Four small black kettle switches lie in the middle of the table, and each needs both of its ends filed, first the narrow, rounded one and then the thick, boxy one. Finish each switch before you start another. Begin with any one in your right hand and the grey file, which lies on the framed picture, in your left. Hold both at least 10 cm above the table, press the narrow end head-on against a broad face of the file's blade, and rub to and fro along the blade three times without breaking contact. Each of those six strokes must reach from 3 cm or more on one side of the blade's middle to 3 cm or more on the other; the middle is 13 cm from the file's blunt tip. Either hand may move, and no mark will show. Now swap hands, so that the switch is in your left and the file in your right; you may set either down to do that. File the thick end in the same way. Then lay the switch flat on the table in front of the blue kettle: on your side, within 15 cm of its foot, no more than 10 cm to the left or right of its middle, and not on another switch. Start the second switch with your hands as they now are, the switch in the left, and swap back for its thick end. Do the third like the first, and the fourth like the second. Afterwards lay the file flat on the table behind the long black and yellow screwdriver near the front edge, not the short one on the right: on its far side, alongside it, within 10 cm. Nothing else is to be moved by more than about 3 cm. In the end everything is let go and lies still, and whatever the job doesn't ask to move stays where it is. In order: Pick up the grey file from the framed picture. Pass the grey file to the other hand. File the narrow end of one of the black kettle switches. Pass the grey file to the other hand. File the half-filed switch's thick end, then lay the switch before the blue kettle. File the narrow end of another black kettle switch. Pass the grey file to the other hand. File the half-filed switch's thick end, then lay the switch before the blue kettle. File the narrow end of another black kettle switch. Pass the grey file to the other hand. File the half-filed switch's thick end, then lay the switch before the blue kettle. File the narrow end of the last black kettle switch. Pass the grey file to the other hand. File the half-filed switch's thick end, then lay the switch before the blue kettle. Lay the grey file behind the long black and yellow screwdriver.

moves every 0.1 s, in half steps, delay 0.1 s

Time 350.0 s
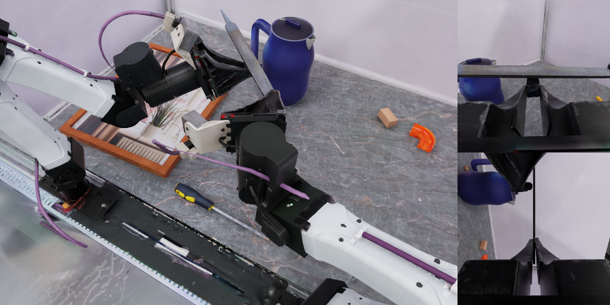C551 R513600369498499600499400499004 L505606395592473528528495404018

L474492572515472503490
L480492550524474507490
L501494497522492506490
L515494462518504504490
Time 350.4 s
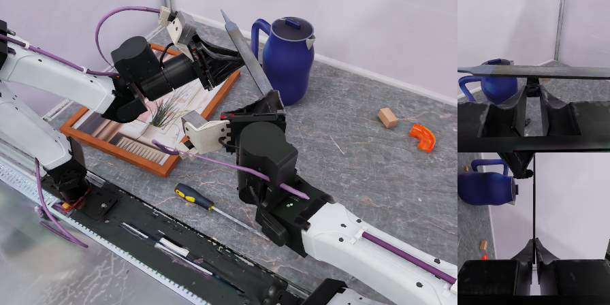C551 R512600369498499600499400499004 L503605403590472535537502407018

L523494435510514501490
L530494410507522501490
L525494422504522500490
L523494418504524500490
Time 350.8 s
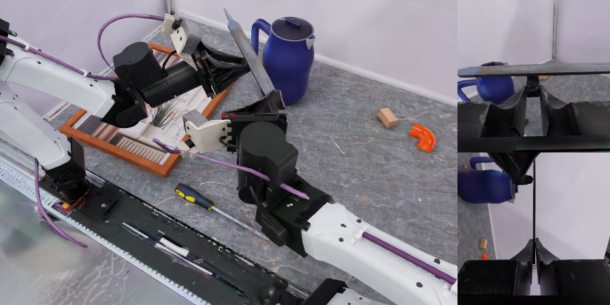C551 R513600369500499600499400499004 L505605396591472530533507406018

R496500500 L521494415503526498490
R496500500 L519494419503526498490
R496500500 L518492408498530497490
R496500500 L516492404494534497490
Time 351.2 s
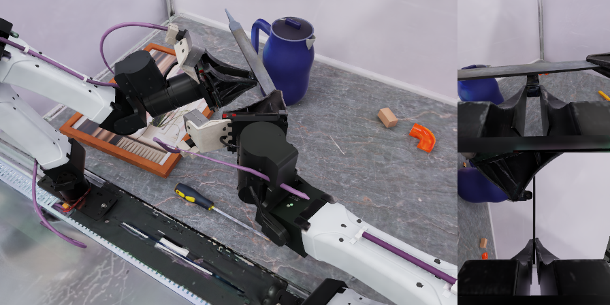C551 R514600369501499600499400499004 L508606386594473522525507403018

R496500500 L513492417494530497490
R497500502 L510492435484528495490
R497500502 L507492455473524492490
R496500500 L502490492473514492490
